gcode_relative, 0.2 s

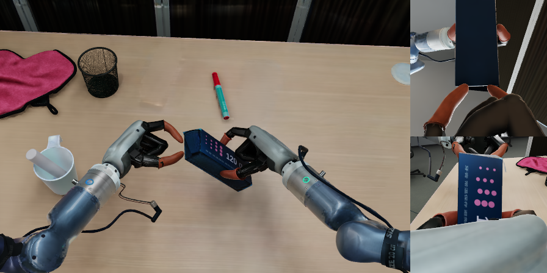R 410 -39 130, -13 95 -30, 99 11 -9, 52, tips -7 92 124, -17 135 144, -21 86 87, -36 86 75, -51 88 65. L 405 44 181, 14 -98 16, 99 12 -10, 23, tips 24 92 113, 46 115 136, 40 78 83, 51 81 67, 66 79 55. Camera -1 -2 861, 54 0 -84, 4 -100 2

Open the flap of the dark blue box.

T1 G91 G1 X0.0 Y0.0 Z0.0 A0.0 B0.0 C0.0 S48.6
T2 G91 G1 X1.0 Y0.5 Z7.8 A0.0 B0.0 C0.0 S19.6
